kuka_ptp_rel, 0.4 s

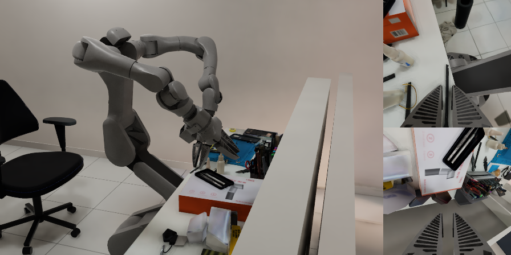R joints 51 -67 -152 -82 -63 38 -20, 643 -338 259, 55 45 -71, -22 89 40, 24. L joints -9 40 121 -114 -47 36 -32, 381 8 16, -9 -33 -94, -97 25 0, 21. Camera 964 -1665 852, -32 88 -34, 94 34 0

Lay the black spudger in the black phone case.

R: GRIP(24.5)
L: PTP_REL {A1 -0.06, A2 0.23, A3 0.19, A4 -0.20, A5 0.16, A6 -0.15, A7 0.01}
L: GRIP(17.0)
